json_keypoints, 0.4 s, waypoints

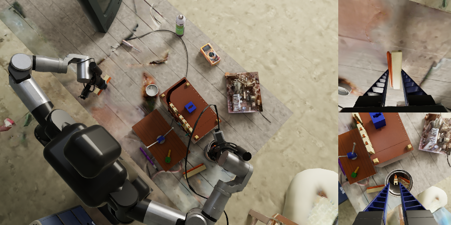R 448 -339 203, 20 35 -91, 87 -49 0, 29. L 271 366 46, 0 -1 -100, -21 98 -1, 35. Camera 210 -256 1451, 15 16 -97, 70 -71 -1
{"right": {"points": [424.4, -381.9, 312.6, 426.8, -327.3, 202.9, 470.0, -351.3, 203.1]}, "left": {"points": [270.7, 367.2, 166.0, 264.7, 393.2, 45.8, 276.4, 339.2, 46.2]}}

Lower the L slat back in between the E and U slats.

{"right": {"points": [427.6, -228.6, 301.3, 411.9, -176.0, 191.7, 461.3, -184.5, 192.0]}, "left": {"points": [270.6, 367.2, 166.0, 268.4, 376.0, 46.0, 272.7, 356.4, 46.1]}}
